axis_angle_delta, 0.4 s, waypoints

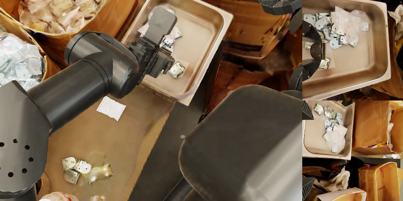R 264 -443 241, 77 30 -57, 37 -93 0, 94. L 357 -191 114, 8 -54 -84, -99 -13 -1, 32. Camera 126 112 915, 20 -22 -95, -74 -67 0

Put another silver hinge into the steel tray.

left position: 0.1 -0.5 -1.3; rotation: -0.95 0.14 0.28 0.9; gripper: 2.1
